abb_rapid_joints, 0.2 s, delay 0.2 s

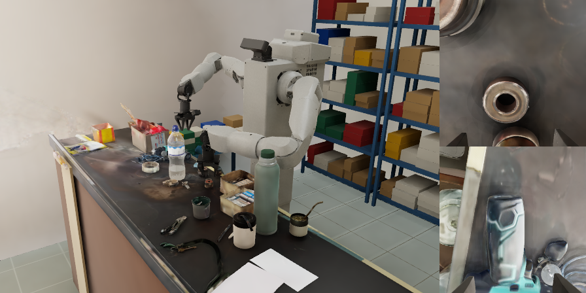R joints -70 -103 83 137 -7 -18 64, 324 -361 177, 13 20 -97, 96 21 17, 49. L joints 63 37 -87 -115 -13 36 80, 397 -10 50, -10 -10 -99, -75 66 0, 53. Camera 1366 1490 844, -53 -77 -34, -82 57 0
T_ROB_R: MoveAbsJ [-70.5,-103.2,83.3,136.9,-7.4,-17.6,64.4], vmax, fine, tool0;
T_ROB_R: g_MoveTo 49.5;
T_ROB_L: MoveAbsJ [63.4,37.3,-87.5,-114.7,-13.1,35.7,80.2], vmax, fine, tool0;
T_ROB_L: g_MoveTo 53.2;

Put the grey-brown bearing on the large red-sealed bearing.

T_ROB_R: g_MoveTo 50.2;
T_ROB_L: MoveAbsJ [63.3,37.0,-87.6,-114.5,-11.2,36.5,78.7], vmax, fine, tool0;
T_ROB_L: g_MoveTo 54.3;
